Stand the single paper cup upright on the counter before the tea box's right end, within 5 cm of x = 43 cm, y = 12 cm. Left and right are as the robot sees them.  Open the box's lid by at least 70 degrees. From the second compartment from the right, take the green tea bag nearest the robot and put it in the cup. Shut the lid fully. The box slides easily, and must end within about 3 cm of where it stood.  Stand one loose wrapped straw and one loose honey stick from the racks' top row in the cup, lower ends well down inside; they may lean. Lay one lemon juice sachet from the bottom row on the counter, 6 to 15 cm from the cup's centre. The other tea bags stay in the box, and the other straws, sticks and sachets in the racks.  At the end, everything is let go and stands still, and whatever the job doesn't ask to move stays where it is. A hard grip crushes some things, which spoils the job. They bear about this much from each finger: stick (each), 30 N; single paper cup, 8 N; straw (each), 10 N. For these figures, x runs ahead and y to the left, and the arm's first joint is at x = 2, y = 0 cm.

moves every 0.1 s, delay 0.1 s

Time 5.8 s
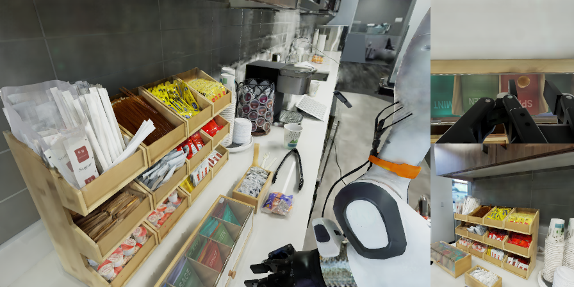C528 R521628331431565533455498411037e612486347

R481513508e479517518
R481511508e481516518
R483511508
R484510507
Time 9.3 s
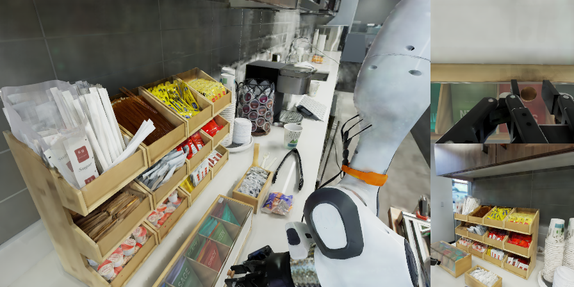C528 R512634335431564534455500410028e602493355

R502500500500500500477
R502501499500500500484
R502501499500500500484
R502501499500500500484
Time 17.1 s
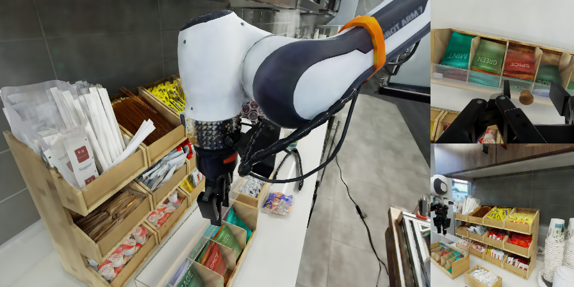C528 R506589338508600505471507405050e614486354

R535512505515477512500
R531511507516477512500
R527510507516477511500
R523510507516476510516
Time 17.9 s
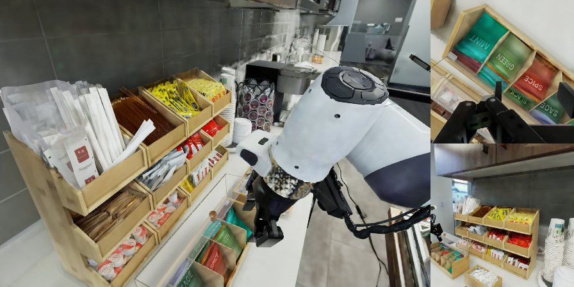C528 R521598341478592531510534406067e634476336

R506513504514477507500
R503513504514477506500
R500513503514477506500
R497513502513477506500
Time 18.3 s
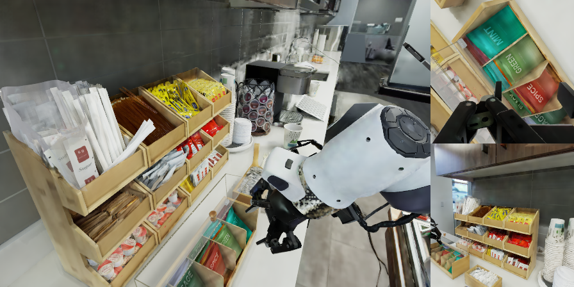C528 R524603344463584539529550419067e636476334

R495514500512478505500
R493516499511478505500
R490517498511478505500
R488519499511478505500
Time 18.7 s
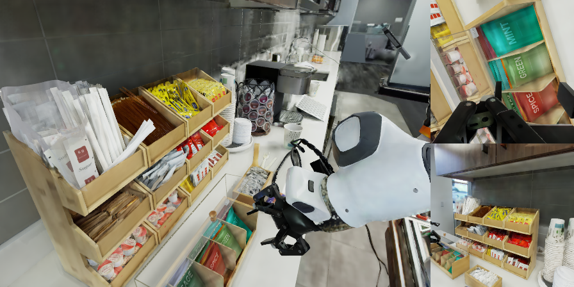C528 R526607347449575542543565437067e634476336

R486519501512478505500
R482522502512479505500
R479524503512479505500
R474524503507485504500
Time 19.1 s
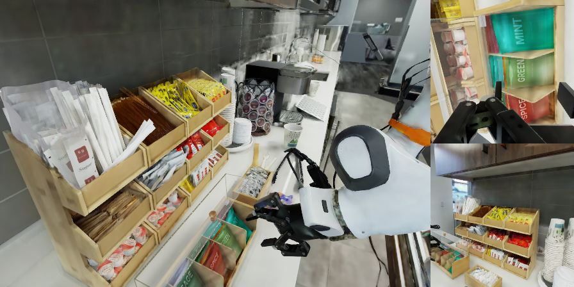C528 R526613350436566540553575461067e629478343

R471523503503491503500
R470519502500495502500
R469515500499496502500
R470512499499497502500
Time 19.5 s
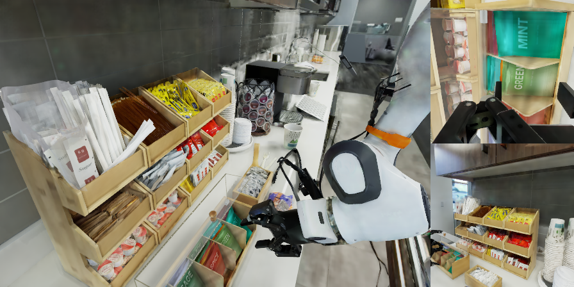C528 R523619353431562537555578471067e623481353

R472509498499497502500
R474508497
R475507497
R475506498
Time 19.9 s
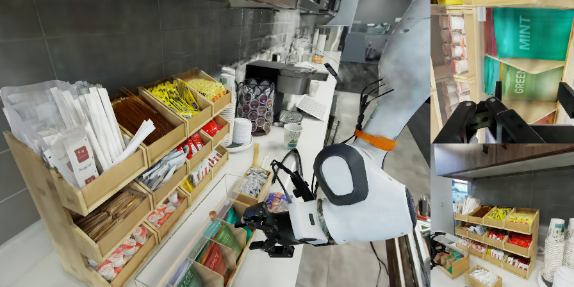C528 R520622355431562536555578472067e619484359

R475506498500498501500
R477505497
R479503495
R481501494
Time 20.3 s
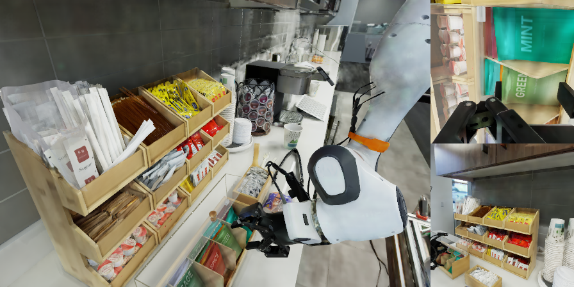C528 R518623356431563536556578472067e617486361

R482500494
R483499494
R483499495
R485500495
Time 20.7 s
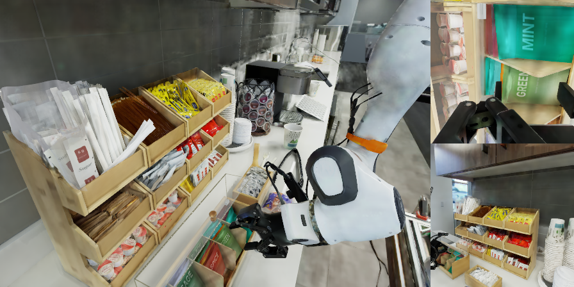C528 R516623355430562535556578472067e616486362

R490501496
R495502498
hold
hold
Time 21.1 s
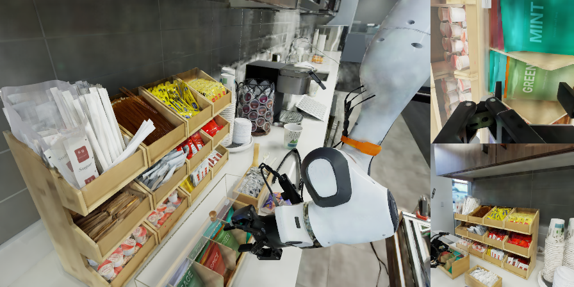C528 R513624354429562535555579472067e615488364

R501498501
R501497501
R501497501
R501497501
R501497501
R501497501
R501497501
R501497501
R502498501
R502498501
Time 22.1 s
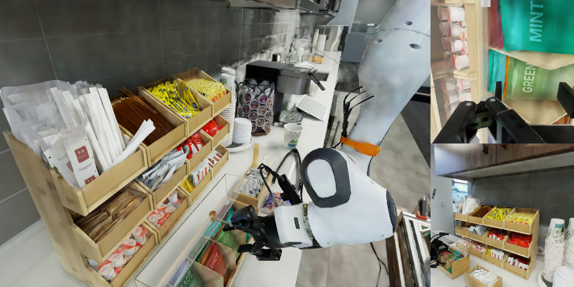C528 R513624354429562535555579472067e614488365

R502499500
R502500500
R503500499
R503501499
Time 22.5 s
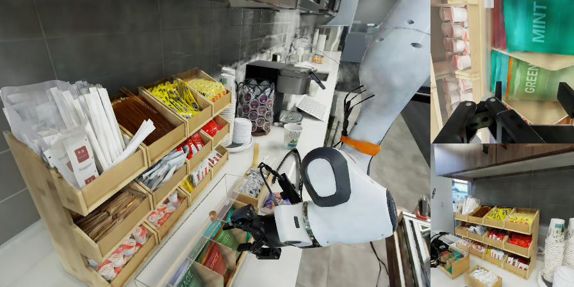C528 R513623354429561535555579473067e615488364

R503501499
hold
hold
hold
hold
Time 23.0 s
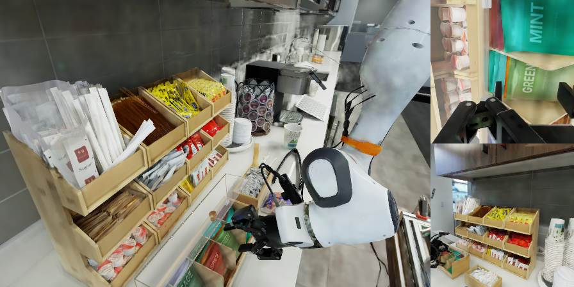C528 R513624354429562535555579473067e615488364

hold
R500506499498503498500
R500512497497505495500
R496515499497504495500
R490517499498502496500
R487518499499500497500
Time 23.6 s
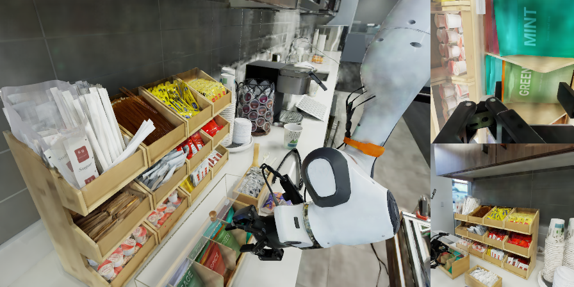C528 R514624355432563537556577470067e614488364

R487519500
R489518500
R490516499
R491513499
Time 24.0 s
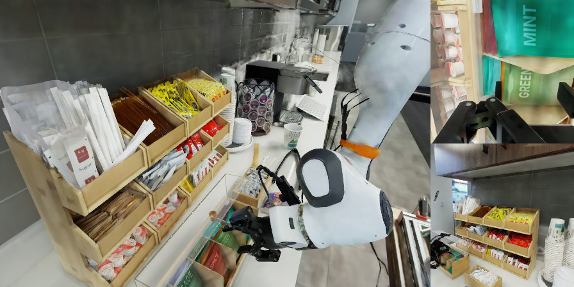C528 R513626355433564536556576468067e613490366

R492512499
R491510500
R490509500
R489508501
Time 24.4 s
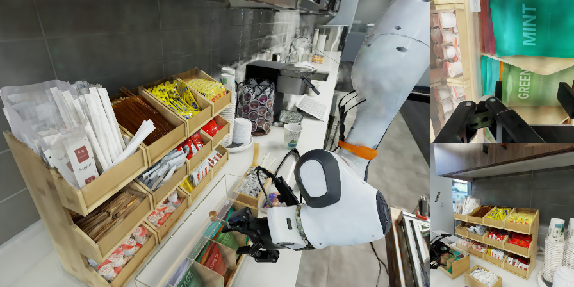C528 R512627355433565536557576469067e612491367

R490507502
R490506502
R491505502
R491505502
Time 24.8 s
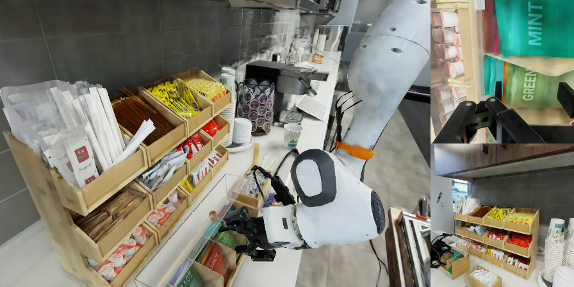C528 R510627356433565536557576469067e611491368

R492505502
R492505501
R492505501
R492505501
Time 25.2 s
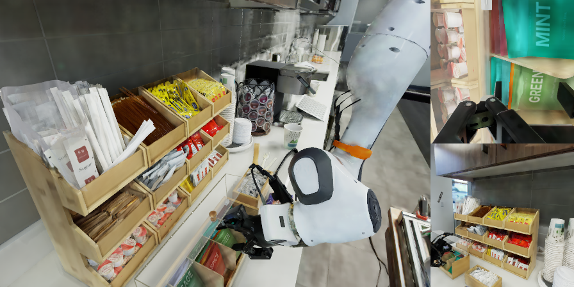C528 R509626357433564537556577469067e611492368

R492505501
R493505500
R493505500
R494506499
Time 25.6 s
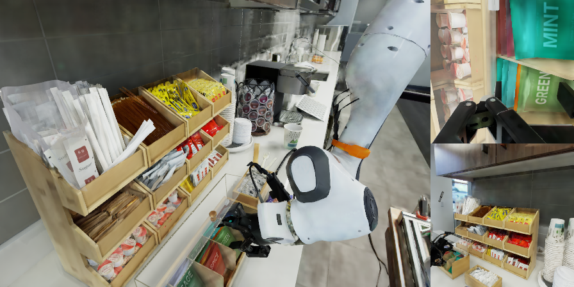C528 R507625358432564537556577470067e611492368

R495507499
R496507498
R497508498
R497508498
R497508498
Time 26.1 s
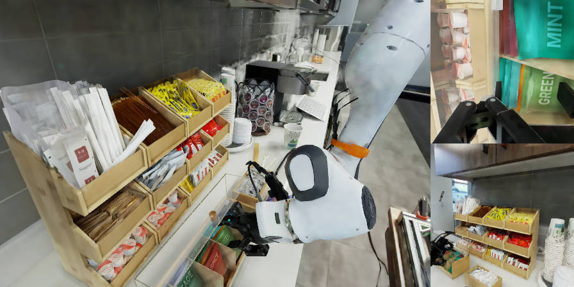C528 R507625358433564537556577470067e611492368

R497507498
R498505499
R499503499
hold
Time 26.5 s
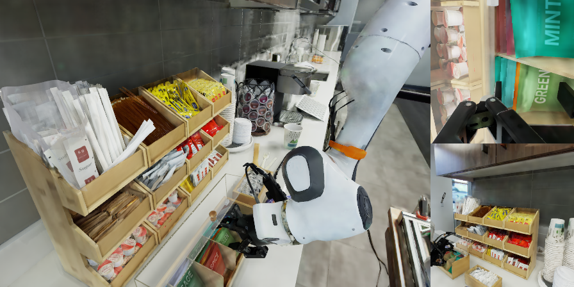C528 R506627357433565536557576469067e610493369

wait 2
R508505496
R515508493
R516509492
R512510496
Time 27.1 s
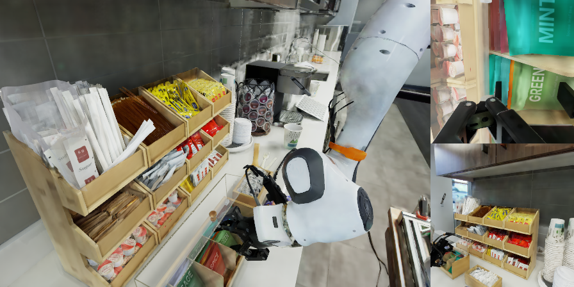C528 R507628356434566535559575469067e609494369

R506509500
R502504502501502503500
R501501502501501504500
R500499502501501504500
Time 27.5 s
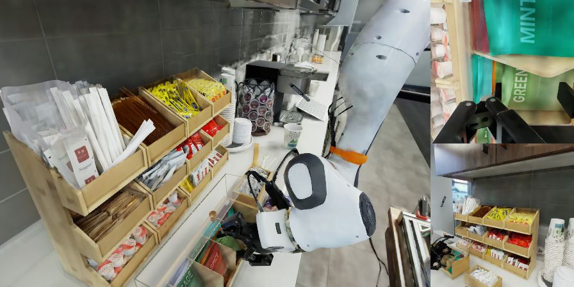C528 R509632355435568535560573469067e608495370

R500499502501501504500
R499498502501501504500
R498498503501501504500
R498497503501501503500
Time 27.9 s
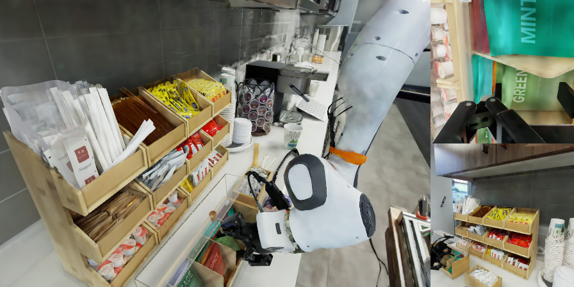C528 R509632355435567535559574469067e608495370

R497496504
R496496504
R495495505
R494495505
R494495505
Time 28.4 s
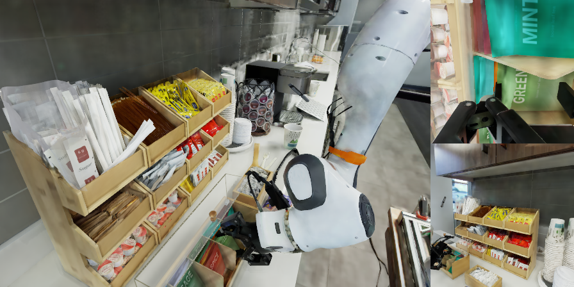C528 R509631356435567535559574469067e608495370

R494495504
R493495504
R493495504
R493494504
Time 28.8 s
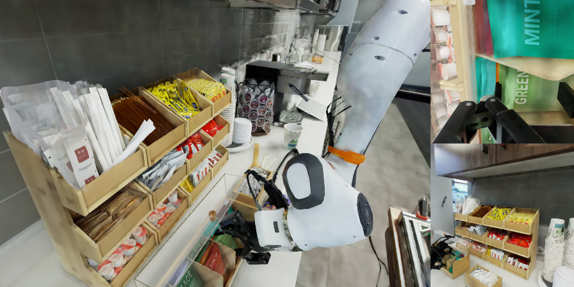C528 R508631356434566536558575468067e608495370

R493494504
R494494503
R494494503
R494494503
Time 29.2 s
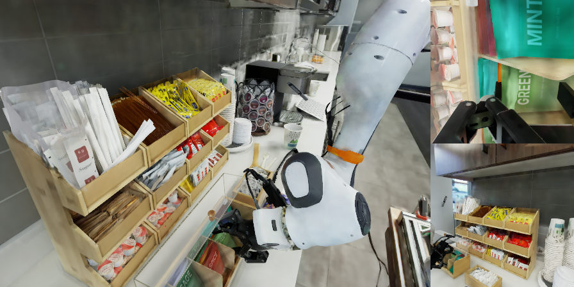C528 R507630357434566536558575468067e608495370

R494494503
R494494503
R495495502
R496495502
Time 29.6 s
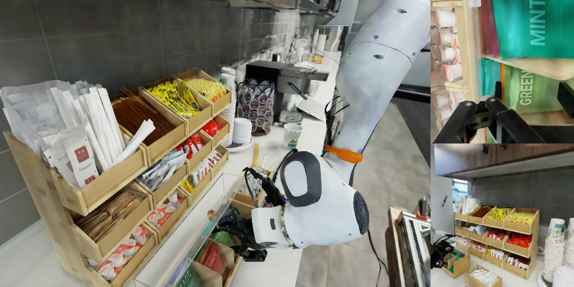C528 R506630357434565536557576468067e608495370

R497496501
R497496501
R497496501
R498497501
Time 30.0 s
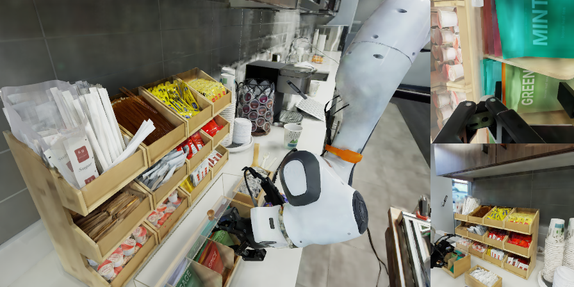C528 R505629358434565536557576468067e608495370

R499498501
hold
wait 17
R507501497500498500500
R513503494500497500500
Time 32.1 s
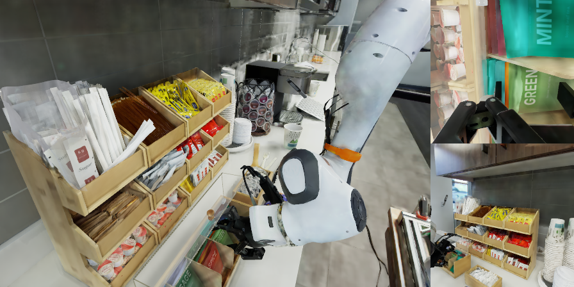C528 R505629358433565536557576469067e608495370

R511507495500497500500
R507510497
R503508499
R501506499
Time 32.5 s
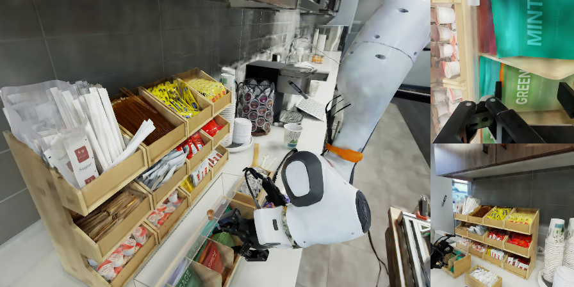C528 R507630357433566535559575471067e608495370

R500505497
R500505496
R499504496
R498504498
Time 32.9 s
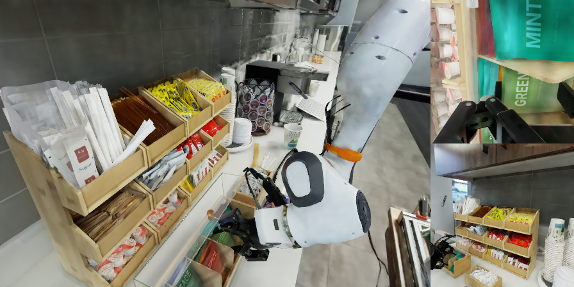C528 R507631357433565535559576471067e608495370

R497502499
R495500501
R494499502
R493498502
R492498503
R492497503
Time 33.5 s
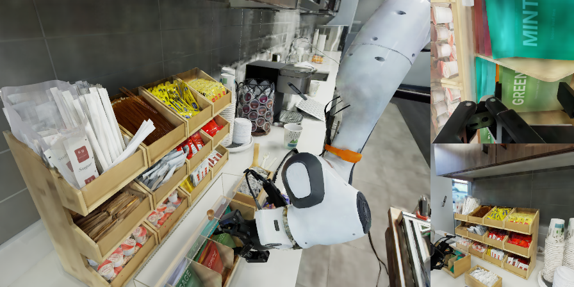C528 R507631357433565534558576470067e608495370

R492497503
R492497503
R492497503
R492497503
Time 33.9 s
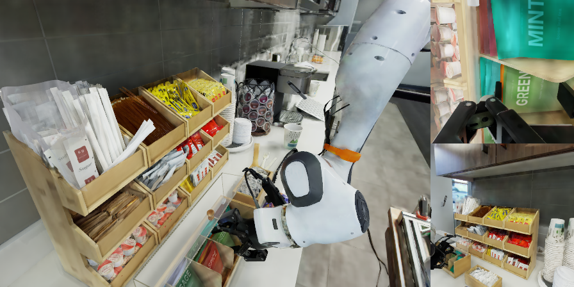C528 R506630357432565534558576470067e608495370

R493497503
R493496503
R493496503
R493496503
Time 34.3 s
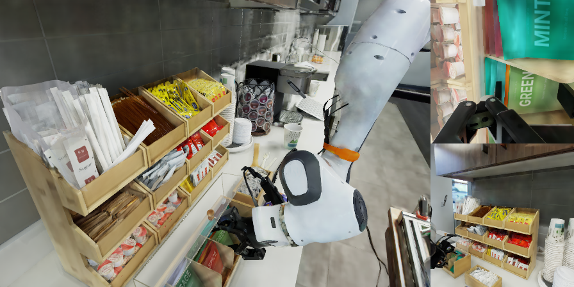C528 R505630358432564535557577470067e608495370

R494495503
R494495503
R495496503
R496496503
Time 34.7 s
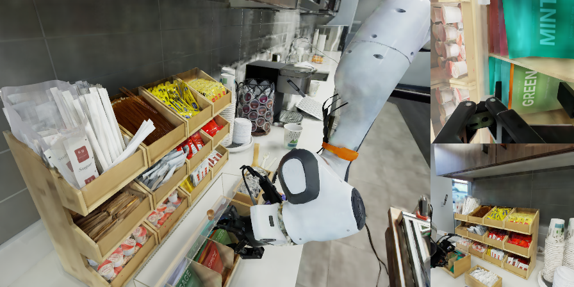C528 R504629358431564534557577470067e608495370

R497497503
R497497503
R497497503
R497497503
R497497503
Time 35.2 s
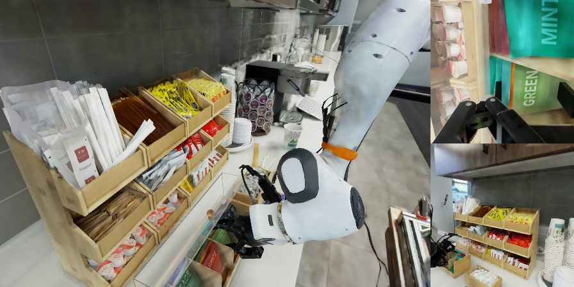C528 R503629358432565534557576470067e608495370

R498497503
R499498502
R500499502
hold
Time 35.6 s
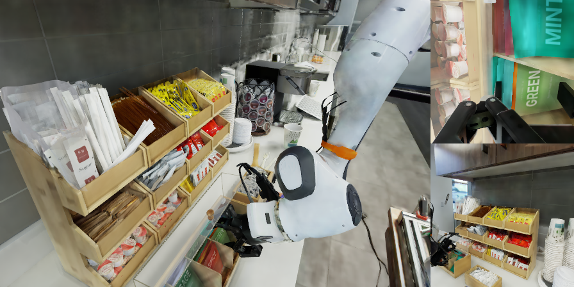C528 R503628358432565534558576470067e608495371

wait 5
R507503497
R513507494
R515508493
R512511495
R507512497
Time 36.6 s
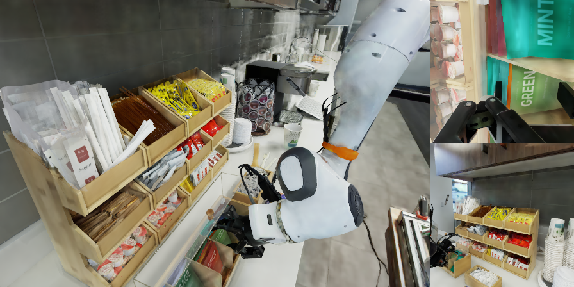C528 R505630358433566534559575470067e608495371

R503510498
R502508497
R501508495
R501507494
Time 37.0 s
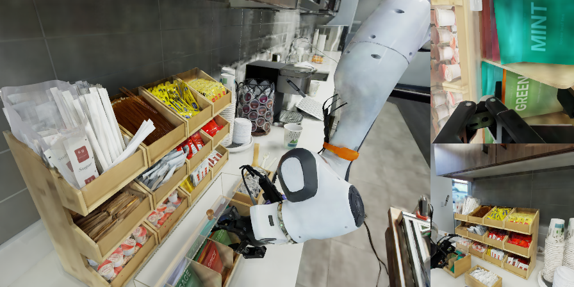C528 R506630359434567534560575470067e608495371

R501507494
R500507494
R499506494
R497504495
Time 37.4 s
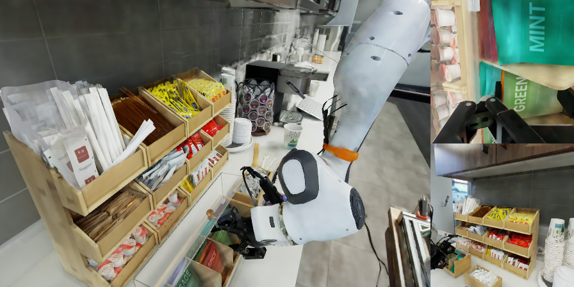C528 R506631359433566535559575471067e608496371

R496501497
R496499499
R495498500
R493497500
R492496501
R492495501
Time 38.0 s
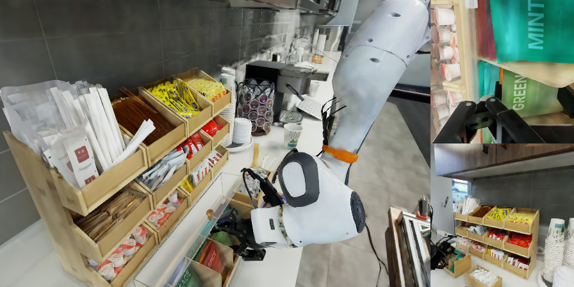C528 R505631359433565535558576471067e607496371

R492494501
R493495501
R493495500
R494495500
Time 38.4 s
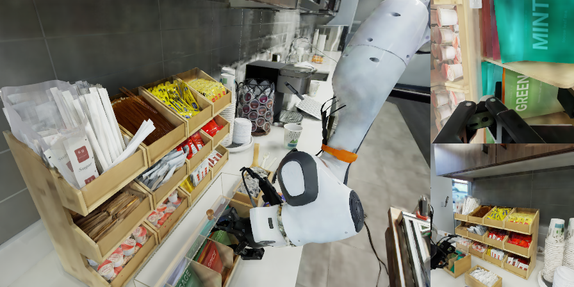C528 R504631359432565535557576470067e607496371

R494496500
R494496500
R495496500
R495497500
R497498500
hold
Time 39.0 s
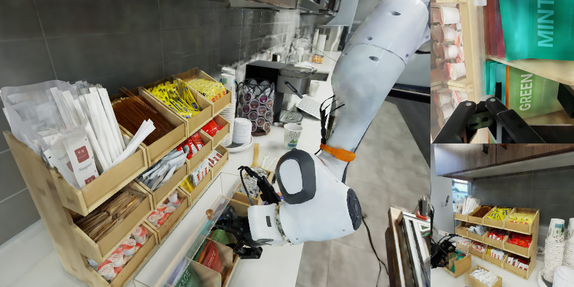C528 R503630359432565534557576470067e607496371

hold
hold
hold
hold
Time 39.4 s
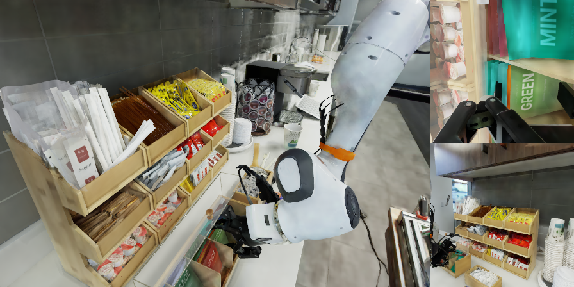C528 R503630359432565534558576470067e607496371

hold
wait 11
R503497499498499495470
R504495498496499491470
R502494499496499493473
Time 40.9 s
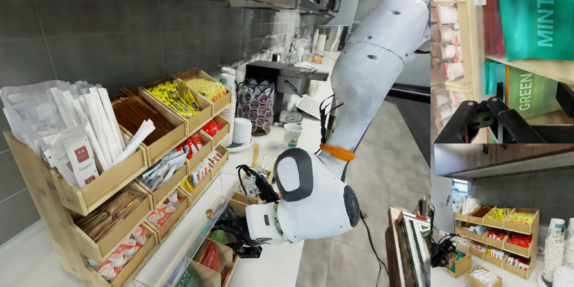C528 R503630359434567534560574470059e607496371

R500496500497499496482
R500501501498499498492
R500504501
R499503501500500500486
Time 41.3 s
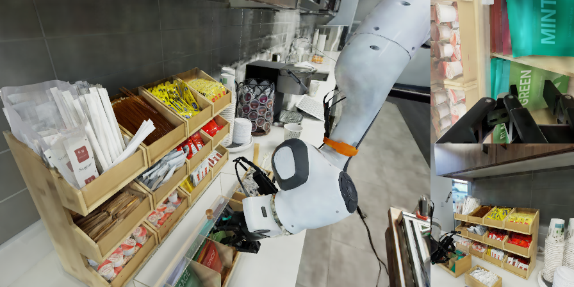C528 R504628358437571531564570468036e609494369

R498502501500500501486
R498502501500500501488
R499503501500500501491
R499504501500500501494
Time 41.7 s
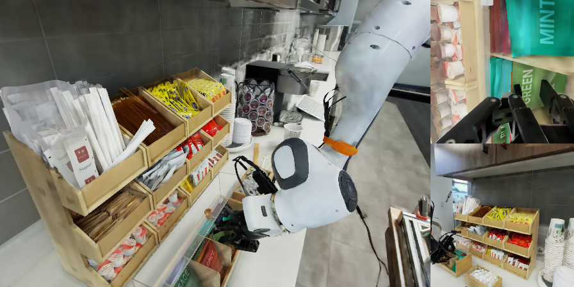C528 R503627358437571532563571469028e609494369

R500504500500500501495
R500505500
R500505500
R500505500
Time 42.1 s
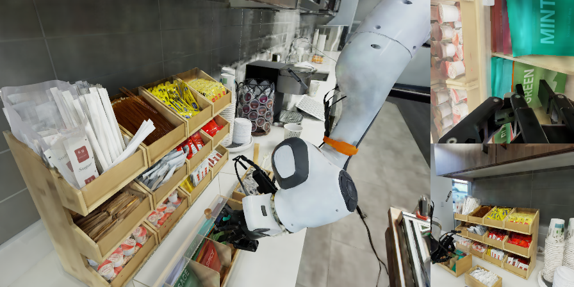C528 R503627358437571532563571469024e609493369

R500505500
R504505498500500502500
R508506496501500504500
R512506494502500505500
R516506493502501505500
R520506491501501504500
R523506490500501503500
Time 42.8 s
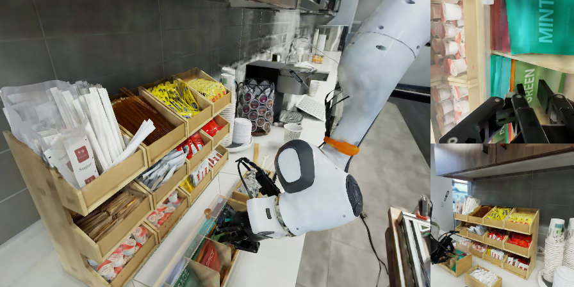C528 R504626358434568532561573471022e610493368

R525506489499501500500
R523503490498501498500
R520504492
R521503491496502494500
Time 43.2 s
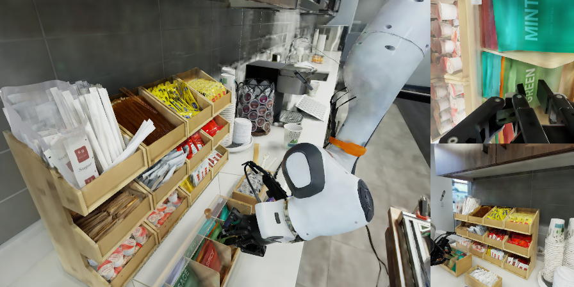C528 R508627356434568532562573471022e611491367

R520503491494501491500
R519503492495500491500
R517502494493500487500
R516502497491500483500
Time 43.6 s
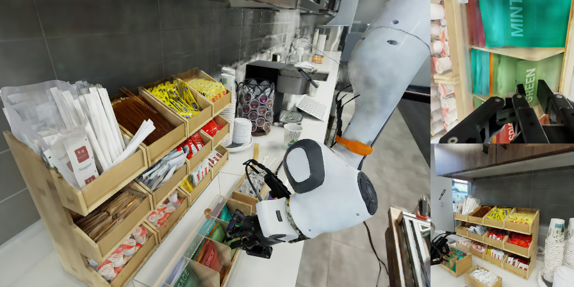C528 R512627353440574530566567467022e612490365

R514503497489500479500
R512505497489499478500
R509507497491498482500
R507508497493498486500
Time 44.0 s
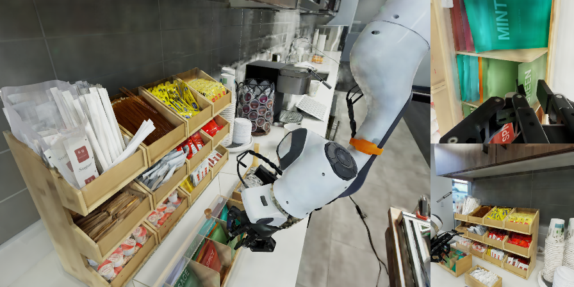C528 R514627353458588522578548459022e614489365

R506508497496498492500
R505507498497498495500
R504507498498498497500
R504507497498499498500
